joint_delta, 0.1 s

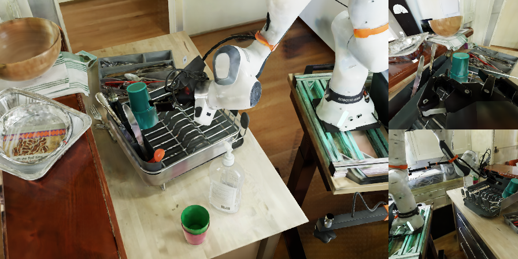R joints 13 13 3 -127 -111 134 -31, 662 54 183, 79 -48 -38, -56 -82 -14, 85. Camera 644 981 1035, -7 -67 -74, -99 11 0

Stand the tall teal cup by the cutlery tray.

R508526500503437463560501
